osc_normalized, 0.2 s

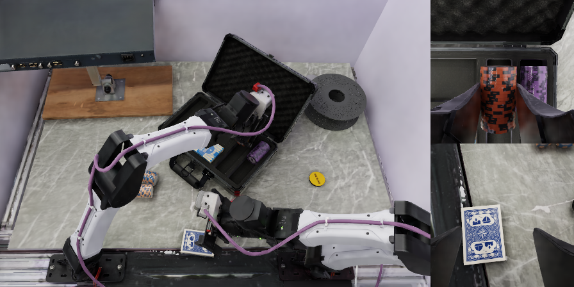R 86 -1 92, 22 84 -49, 97 -24 2, 84. L 367 -135 111, 55 -50 -67, -66 -75 1, 40. Camera -180 -10 958, 51 -3 -86, -1 -100 2

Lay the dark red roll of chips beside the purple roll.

[-0.024, 0.022, -0.008, -0.005, -0.001, 0.028, -0.94, 0.000, 0.000, 0.000, 0.000, 0.000, 0.000, 0.39]
